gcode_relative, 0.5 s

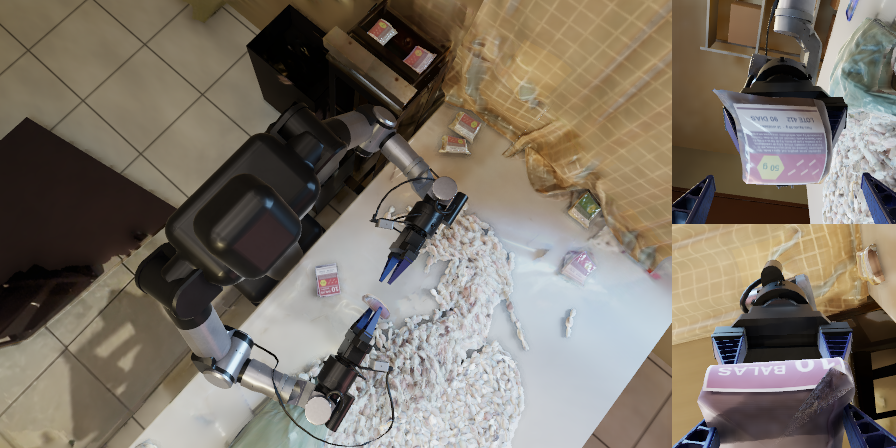R 361 46 256, -10 99 2, -21 0 -98, 65. L 329 120 261, 9 -100 -2, -21 0 -98, 82. Camera 287 -33 1411, -13 15 -98, 75 67 0

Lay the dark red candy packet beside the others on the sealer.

T1 G91 G1 X-0.6 Y0.6 Z0.0 A0.0 B0.0 C0.0 S24.0
T2 G91 G1 X5.7 Y-53.1 Z-2.4 A0.6 B-0.5 C-0.3 S97.5
